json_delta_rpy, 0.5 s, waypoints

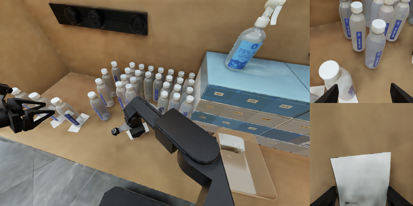R 579 101 12, 0 1 -100, 70 71 1, 59. L 480 391 233, 81 -25 -53, -29 -96 0, 61. Base. Camera 363 -50 571, 60 15 -78, 27 -96 3

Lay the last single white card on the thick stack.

{"right": {"position": {"x": -5.4, "y": -0.3, "z": 6.6}, "rotation": {"roll": -0.4, "pitch": 1.4, "yaw": -0.5}, "grip": 0.53}, "left": {"position": {"x": 0.2, "y": 0.3, "z": 0.3}, "grip": 0.62}}
